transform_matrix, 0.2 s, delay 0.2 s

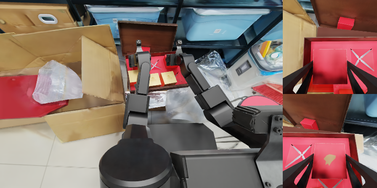R 581 -29 437, 64 16 -76, 15 -99 -8, 80. L 547 195 453, 49 14 -86, 15 -99 -7, 80. Camera 69 194 1091, 38 -2 -93, -2 -100 2
right matrix: 0.757 0.153 0.635 0.581 0.067 -0.985 0.157 -0.029 0.650 -0.077 -0.756 0.437; gripper: 0.080
left matrix: 0.857 0.154 0.492 0.547 0.097 -0.986 0.138 0.195 0.506 -0.070 -0.859 0.453; gripper: 0.080

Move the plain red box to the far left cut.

right matrix: 0.758 0.147 0.636 0.583 0.069 -0.987 0.146 -0.033 0.649 -0.067 -0.758 0.436; gripper: 0.077
left matrix: 0.856 0.154 0.493 0.547 0.098 -0.986 0.138 0.194 0.507 -0.071 -0.859 0.453; gripper: 0.077
